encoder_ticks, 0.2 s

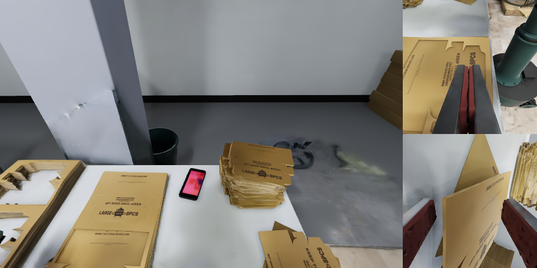R joints 57 -87 44 121 107 44 -35, 299 -225 38, 83 6 -55, 55 5 83, 50. L joints -91 -58 58 -127 -105 110 58, 355 399 195, 3 -84 -55, -100 -3 0, 0. Base. Camera 204 -1 682, 81 0 -58, 0 -100 0
2693,1055,2548,3428,3267,2553,1654,50,1011,1385,2703,601,850,3303,2707,0,0,0,2048

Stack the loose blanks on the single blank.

2669,1061,2542,3428,3229,2547,1686,50,1011,1385,2703,601,850,3303,2707,0,0,0,2048
